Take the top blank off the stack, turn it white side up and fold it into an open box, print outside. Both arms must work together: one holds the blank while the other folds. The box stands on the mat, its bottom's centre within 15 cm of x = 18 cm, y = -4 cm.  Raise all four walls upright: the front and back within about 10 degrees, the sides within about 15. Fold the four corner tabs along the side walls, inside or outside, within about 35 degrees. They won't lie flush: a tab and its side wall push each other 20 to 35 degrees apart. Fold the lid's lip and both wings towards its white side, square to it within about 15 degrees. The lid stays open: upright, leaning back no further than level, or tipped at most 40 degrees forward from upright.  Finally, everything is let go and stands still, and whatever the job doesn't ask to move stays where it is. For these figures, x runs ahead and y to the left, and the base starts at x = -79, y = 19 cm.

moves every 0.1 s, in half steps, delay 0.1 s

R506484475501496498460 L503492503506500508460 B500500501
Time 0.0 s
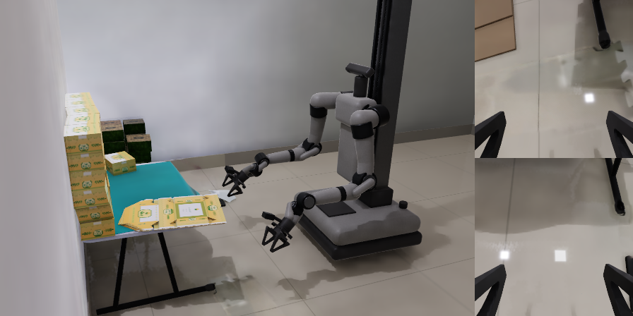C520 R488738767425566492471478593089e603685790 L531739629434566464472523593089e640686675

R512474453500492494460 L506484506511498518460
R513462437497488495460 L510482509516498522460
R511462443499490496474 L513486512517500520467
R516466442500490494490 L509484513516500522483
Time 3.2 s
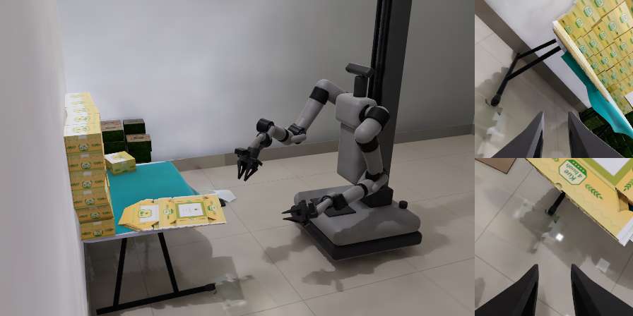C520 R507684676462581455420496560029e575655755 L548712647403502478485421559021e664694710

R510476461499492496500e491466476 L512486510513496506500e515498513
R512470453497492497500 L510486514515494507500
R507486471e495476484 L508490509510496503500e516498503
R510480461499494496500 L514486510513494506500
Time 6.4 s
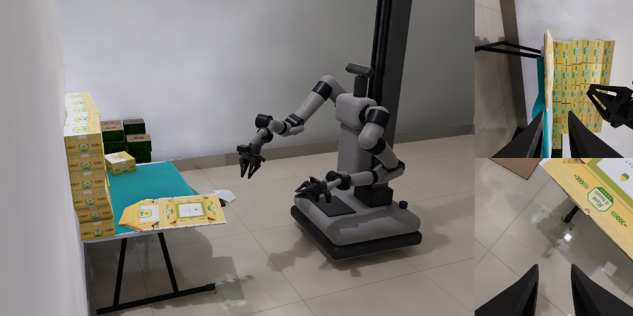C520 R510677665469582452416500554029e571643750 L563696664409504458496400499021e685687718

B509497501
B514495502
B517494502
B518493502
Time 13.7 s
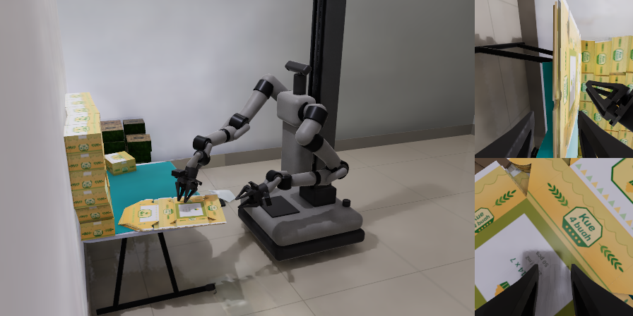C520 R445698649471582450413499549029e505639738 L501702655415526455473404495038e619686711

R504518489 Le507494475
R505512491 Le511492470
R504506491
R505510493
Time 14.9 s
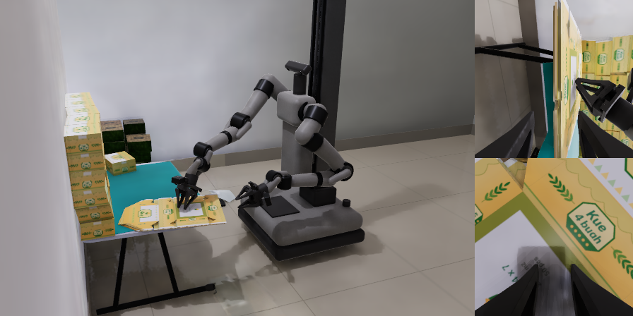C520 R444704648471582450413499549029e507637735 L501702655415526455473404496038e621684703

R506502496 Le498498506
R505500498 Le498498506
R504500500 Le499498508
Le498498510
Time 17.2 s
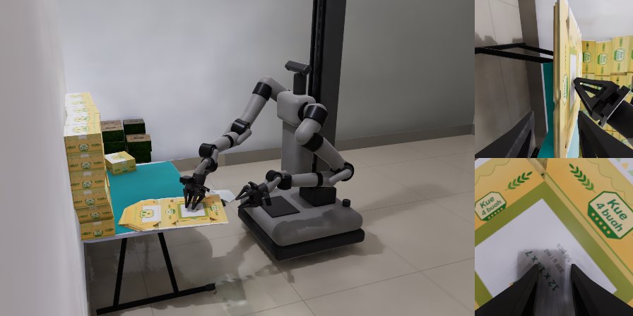C520 R453704648471581448412500548029e507647742 L501702655415526454473404495038e622684702

R519504507
R519504507e512528507
R513504505e511522504
R507504503
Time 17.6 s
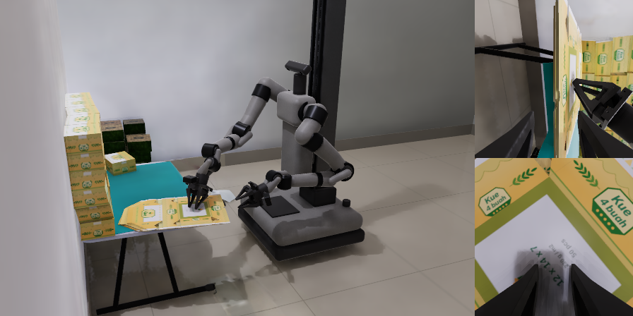C520 R455704649471581449412499548029e508651743 L501702655415526454473404495038e622684702

R504502501
R506502500
R506502500
R506502502
R504502501
hold
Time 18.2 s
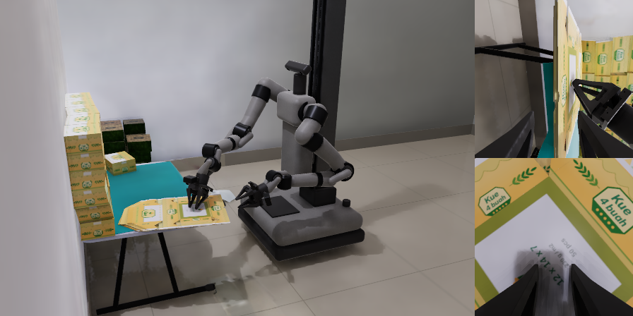C520 R456704649471581449412499548029e509652743 L501702655415526454473404495038e622684702

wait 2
R506504502
R507506503
R514504503
R520502503
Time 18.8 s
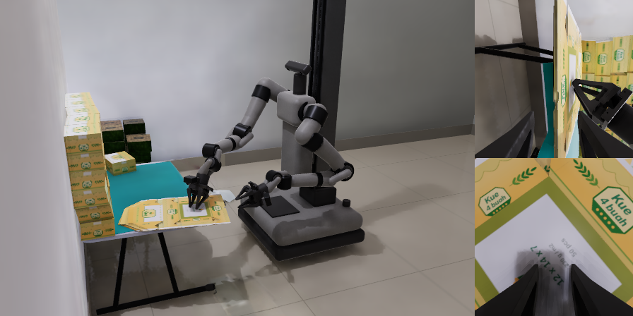C520 R457704649471581449412499548029e509653744 L501702655415526455473404495038e622684702

R521504506
R517504506
R512504507e518526503
R512504507e521526502
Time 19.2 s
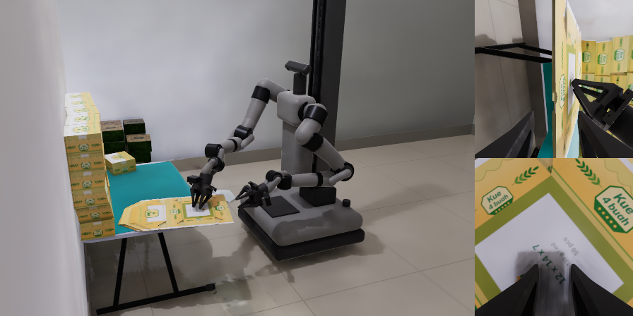C520 R460704650471581449412499548029e511656745 L501702655415526455473404495038e622684702

R516504504
R516504504
R509504505
R505504504
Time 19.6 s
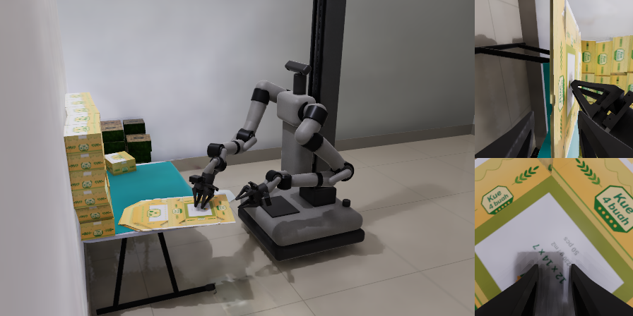C520 R462704650471581449412500548029e513659745 L501702655415526455473404495038e622684702

R503504503
R501502503
R500502504
R501502503
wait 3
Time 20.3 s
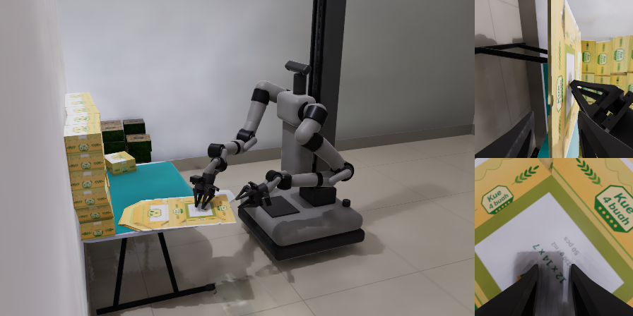C520 R462704650471581449412500548029e513659745 L501702655415526455473404495038e621684701

L489500496500500500495
L478502491500500500495
L470502489
L472500489
L481500495
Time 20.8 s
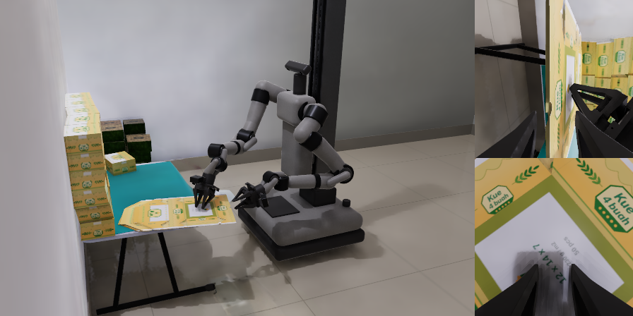C520 R462704650471581449412500548029e513659745 L496703653415526454473404495034e619684694

L484500496500502500488
L486500497500500500488
L485500494500500500494
L488498498
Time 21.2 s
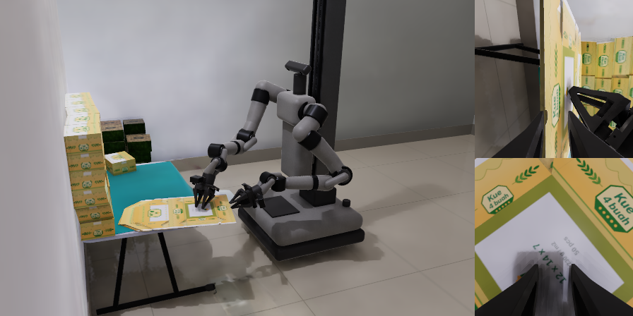C520 R462704650471581449412499548029e513659745 L494703652415526454473404495021e616684688

L486496497e490490464
L484494498e489488457
L481492499
L487492499
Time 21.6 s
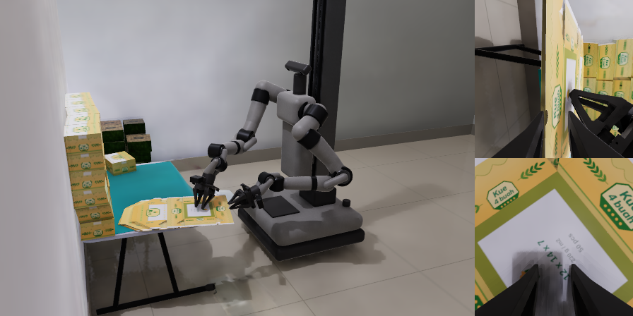C520 R462704650471581449412499548030e513659745 L492703651416527454472404494021e615683684

L493494502e494496487
L495494502499502502479e498496489
L495494502499502502479
R504500500 L494490500499502504490
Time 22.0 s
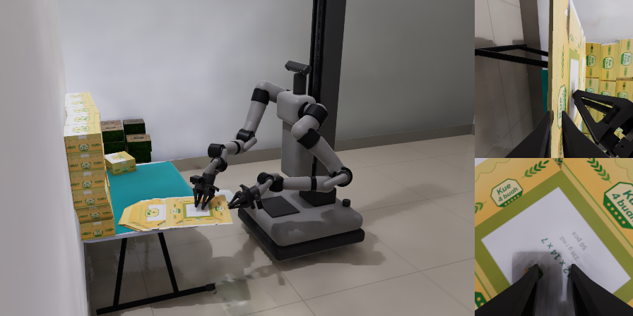C520 R462704650471581449412499548029e513659745 L493705651416529454471405494000e615682682

R504502500 L492484499
R504500500 L493488502
R505500498 L495488502
R503500499 L495488502
R503500497 L495490502
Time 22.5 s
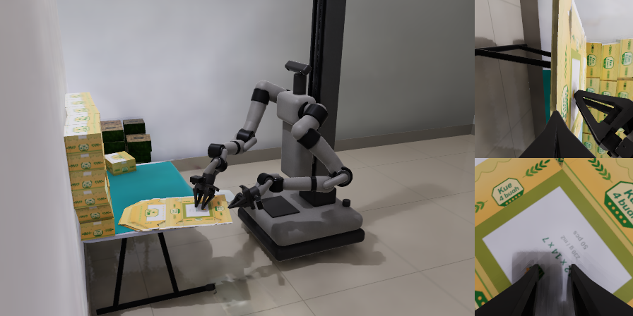C520 R462704650471581449412499548029e513659745 L492705651416528454471404494000e615682682

R503500499 L495492502
R504500500 L495492502
R505500498 L495492502
R503500497 L495492502
R503500499 L496492500
R503500499 L496492500
R503500499 L495492502
R505500498 L495492502
R503500497 L495492502
R503500497 L496492500
R505500498 L496492500
R505500498 L495492502
L495490502
R503500499 L493486502
L493484502
R503500497 L493482502e493484463
R503500497 L492480499e494478450
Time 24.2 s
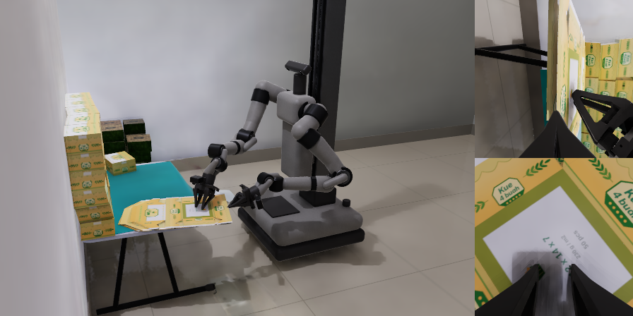C520 R462704650471581449412499548029e513659745 L492704651416528454471404493000e615682681

R503500497 L490478498
R503500497 L490478498
R504500500 L491480501e487480461
R503500497 L494486500e490482464
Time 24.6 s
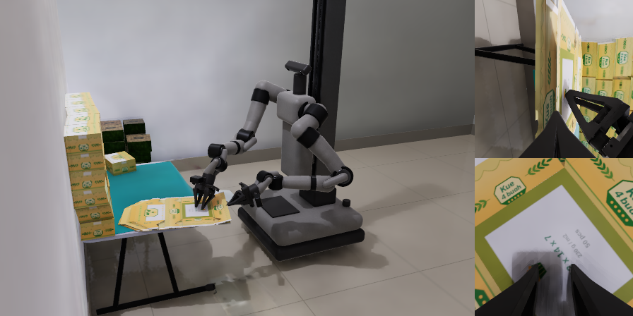C520 R462704650471581449412499548029e513659745 L491701651416528454472404493000e614679675

R503500497 L494490500
R503500497 L497496501
R503500497
R503500499
R503500497
R503500497
R503500497
R503500497 L504498501
R503498497 L510498502498502499500
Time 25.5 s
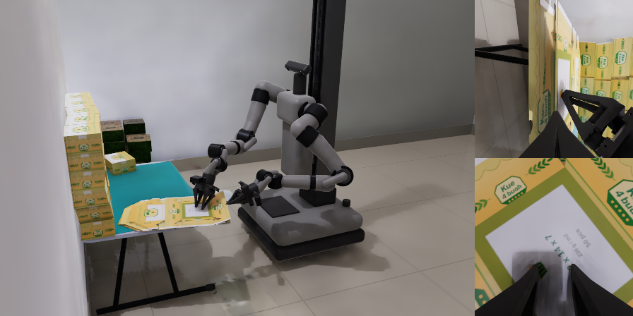C520 R462704650471581449412499548029e513659745 L491699651415526454473404495000e613676670

R503500497 L510500502e506476468
R503500497 L513510501499502497524e504470461
L512514496499502497524
L507504492498500499519
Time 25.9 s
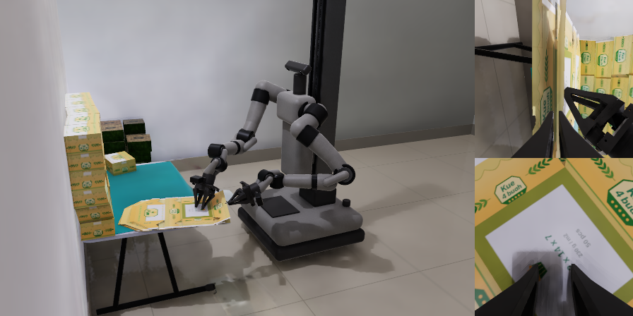C520 R462704650471581449412499548029e513659745 L492700651415526455472404496022e614674666

L506504496e499484480
R503500497 L504506500e498486482
L502504501
hold
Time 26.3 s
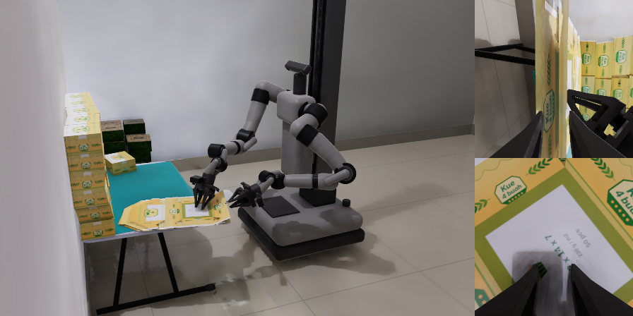C520 R462704650471581449412499548029e513659745 L493701651415527455472404496023e614672664

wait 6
L494498500
L486496497
L480492497e472486472
L478496496e470480467
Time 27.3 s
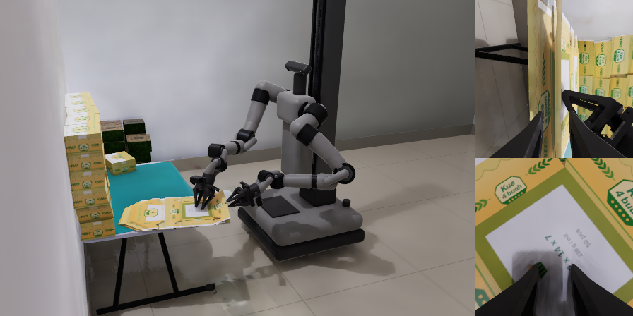C520 R462704650471581449412499548029e513659745 L491700651415527455472404495023e612672663

L478498496
L481498493
L487502499e480484479
L487504499e478480474
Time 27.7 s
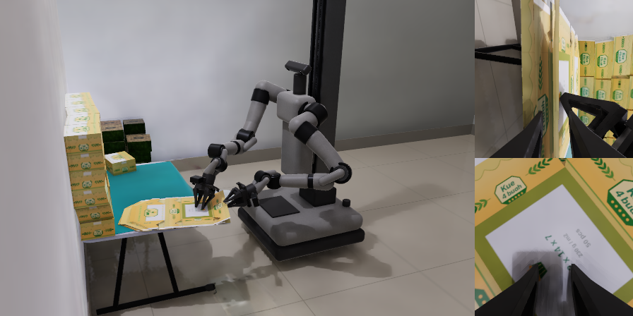C520 R462704650471581449412499548029e513659745 L488701651415527455472404495023e608670659

L485500494
L486500492
L491500501e487490489
L497500503e491488490
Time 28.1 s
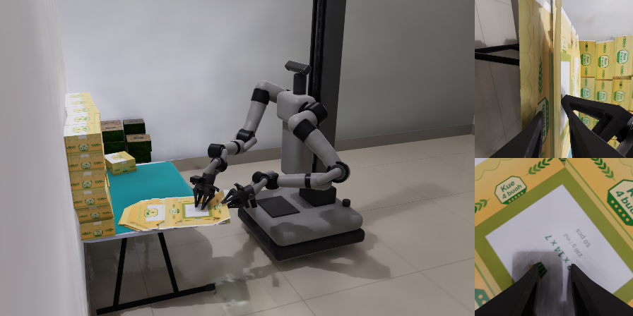C520 R462704650471581449412499548029e513659745 L486702650415527455472404495023e605668656

L496494499
L500496496
L499498497
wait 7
L500498500500500500477
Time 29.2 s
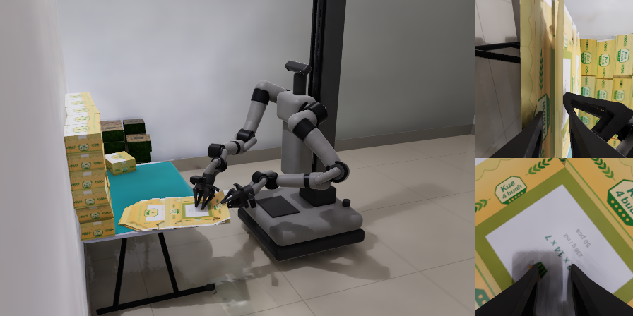C520 R462704650471581449412499548029e513659745 L485702650415527456472404496023e604667655

L500500500500500500477
L500500500500500500489
L500498500e493482484
Le493482484
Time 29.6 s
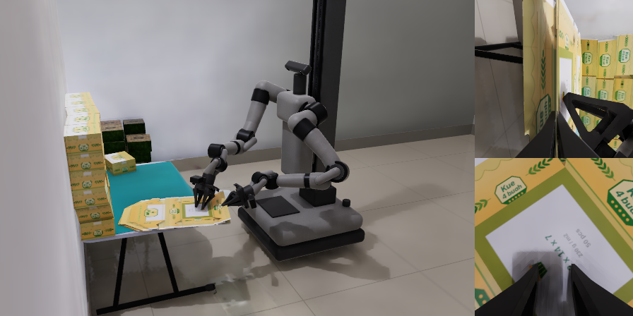C520 R462704650471581449412499548029e513659745 L486702650415527455472404495001e604667655

L499496497
hold
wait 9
R494500500 L491498501
R483500500 L482498502
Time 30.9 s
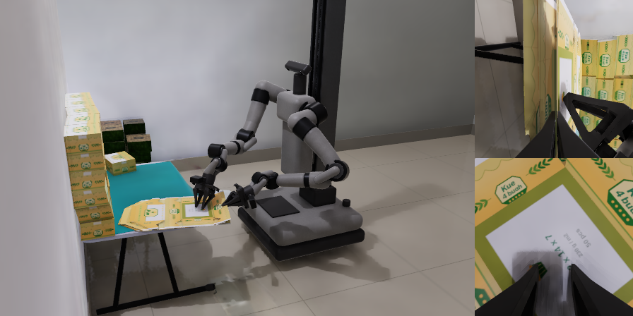C520 R462704650471581449412499548029e513658745 L485702650415527455472404496001e602666654

R478500500 L478498500
R480502501 L478498502
R482502502 L482498502e478492491
R484502502 L482498502e478490489
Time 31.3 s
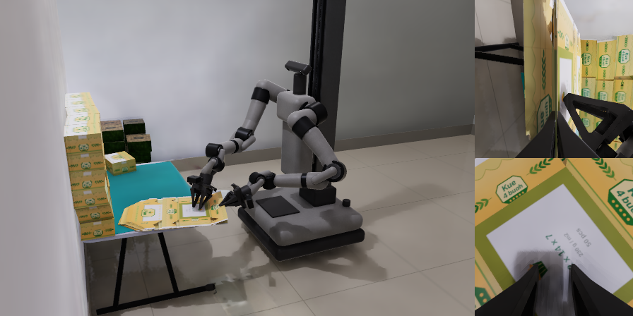C520 R458704650472581449412499547029e512656744 L482702650415527455472404496001e599666654

R484502502e502498494 L482498502
R482500502e502498494 L484500502
R490502503 L490502505
R495502502 L494500504
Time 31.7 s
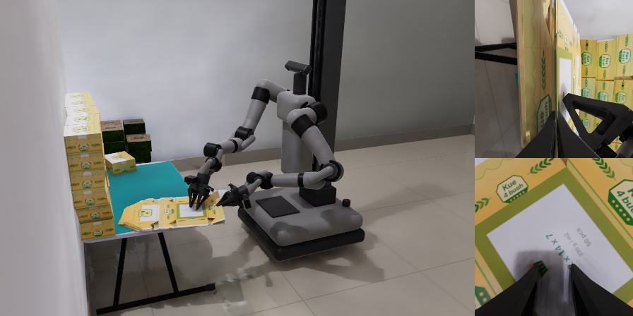C520 R457704649472581448412500547029e511656743 L480702649415527455472404496001e597665653

R497502501 L496500505
L496498505
L496498505
L496498505
L496498505
L496498505
L496498505
R496474511 L496498505
R495448519 L496498505
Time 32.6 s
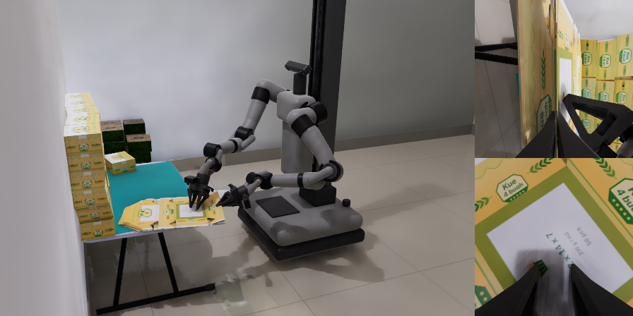C520 R457704652473583450412500547029e511657745 L479702649415526455472404496001e596665653

R487436540497502501471 L499500504
R480430546494500504470 L500504504
R480444550496500505484 L503504503
R480458557 Le497490492
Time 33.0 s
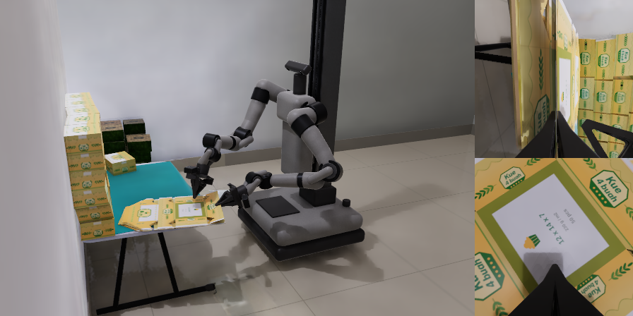C520 R456696660474583450412500547000e509659751 L479702649415526455472404496001e596665653

R481454559496502505500 Le495488492
R480452563496502505500
R483466538496502505500 L502500494
R484464537492500505500 L501500496
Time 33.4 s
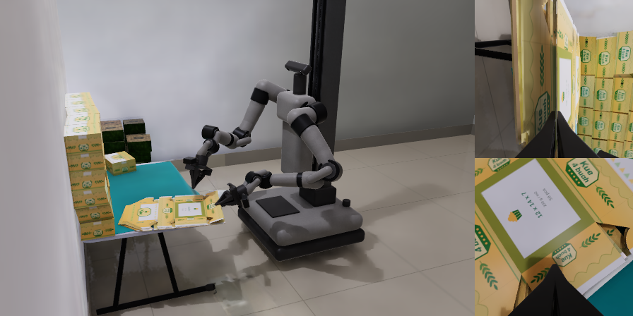C520 R454691673473583451412500548000e508662761 L479702651414527456473404496001e595665653

R486456548489498506500
R479448565488498508500e483496577
R482466542493500506500e484490552
R477464543490498509500 L496474500501500509499
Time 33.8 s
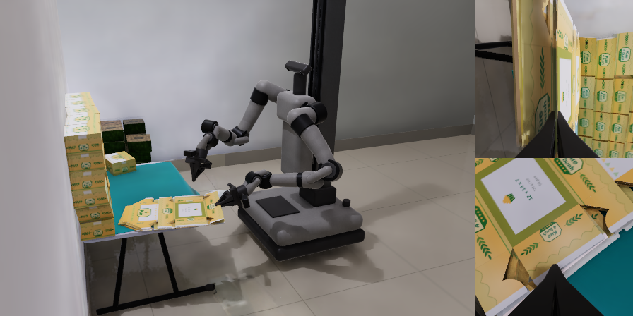C520 R454688684475581446411503545000e506663775 L479702650414526455473404496001e596664652

R475444544480494514500 L492446499499500519499
R472440560477494515500 L491428496497500525499
R481464538487498510500 L494456498499500514499
R486466535486496509500 L497462501500500511499
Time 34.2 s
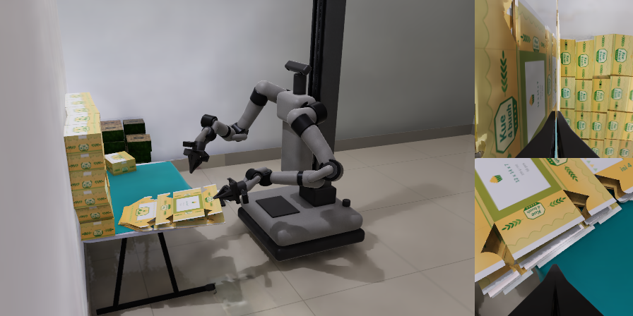C520 R451682694473574438409503542000e506661789 L477692649412515455484401497001e596664652

R486448542476490512500e505482581 L493448502498500516499
R476444563475492514500e512476601 L490428498496500522499
R481464542487496510500 L494456498499500514499e508512512
R489464534485494511500 L497456503500500511499e506512511
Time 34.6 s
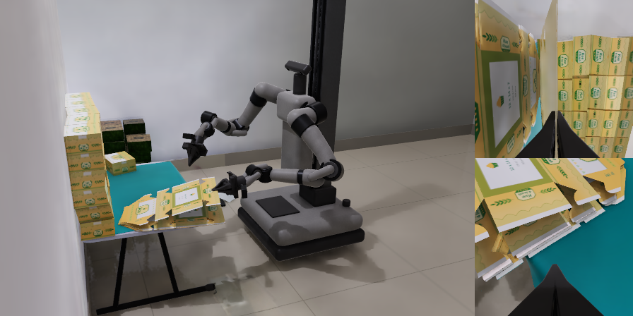C520 R448676704473565429407504538000e509660803 L475681648411505454495400500001e597664652

R491448539476490512500 L495448509500502511499
R480446563475492514500 L489428511499504515499
R490466537486494509500 L492452503498502510499
R497466531485492511500 L493450508500502506499
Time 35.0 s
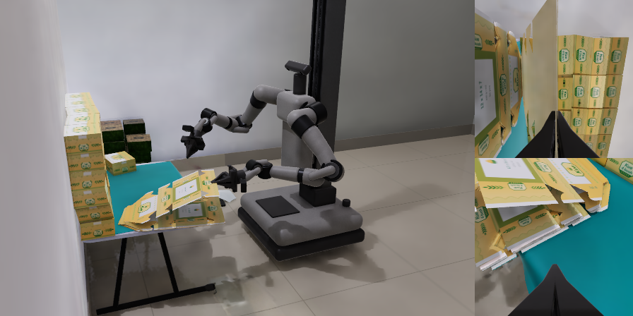C520 R445671714474554420406504533000e514658814 L474673650410500455501400499001e597664652

R494448538478488513500 L493438512500504506499
R483446560477490515500 L490420515498506510499
R492442548471488514500 L490412515497506507499
R501430537466486515500e535500533 L489402517498506506499
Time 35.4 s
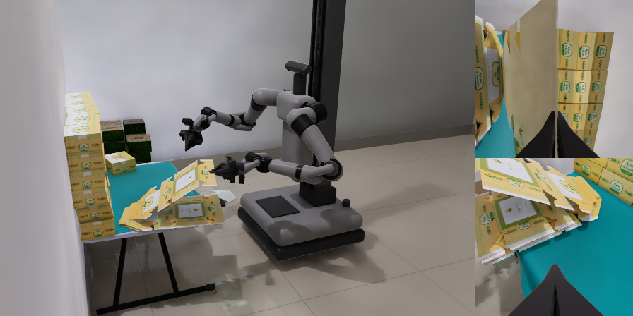C520 R443663723477540412404503527000e519658820 L473663652409497458504400498001e595661650

R504420517465486514500e526494516 L488388521498508506499
R504416501465488512500 L488390521498508506499
R506406485462488511500 L485392522496506505499
R506424483475494510500 L494422517499506504499e490422488
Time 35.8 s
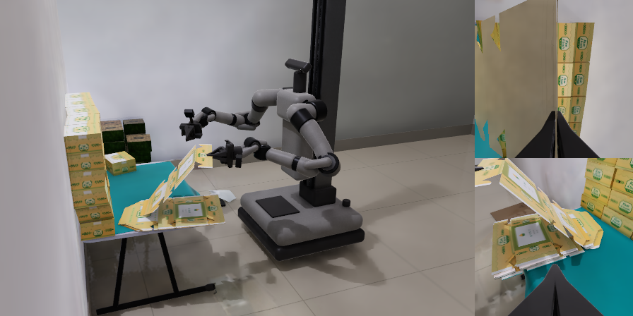C520 R444652725483518403402503517000e525657822 L470644655408494462506400500001e591652646

R506420479475494510500 L494418517500506504499e488410482
R511406472468490511500 L488410521499510502499
R510392469459488512500 L476388529497516501499
R505420481475494510500 L468404533498520499499
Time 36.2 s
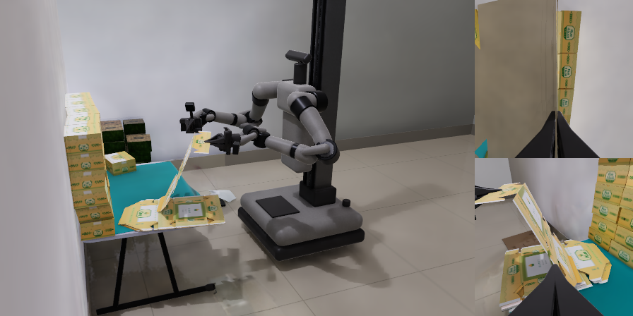C520 R446639721490497401401502510000e527654818 L468630659406493468507400499001e588639644

R501452492491500507500 L469436535500520496499
R500470496497500507500 L474462529500516496499
R499476497497500507500 L482476519499510497499
R499478497497502507500 L483482515500508496499e483482494
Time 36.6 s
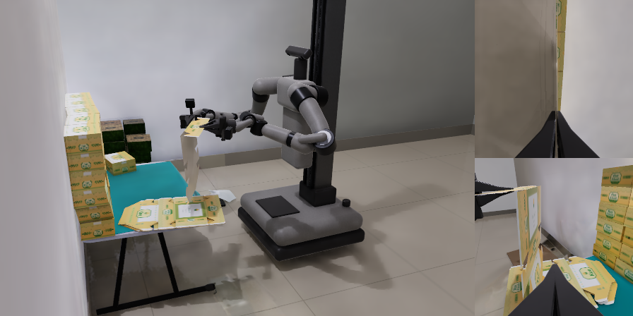C520 R446636720490494401400503509000e527652816 L463621665402496478504400499001e584629641

R499478497497502507500 L482480519500510496499
R501480498498500506500 L482480519499510497499
R501486498 L485486516501508498499
R500490500 L488490515501508498499
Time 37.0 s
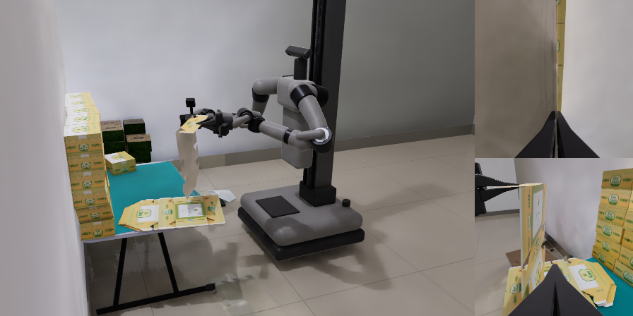C520 R446635720490493401400501509000e527652816 L460619667402498483502400500001e582627641

R500492500 L490488515501508498499
R500494500 L488488515501506498499
L489484513501506498499
L491488512
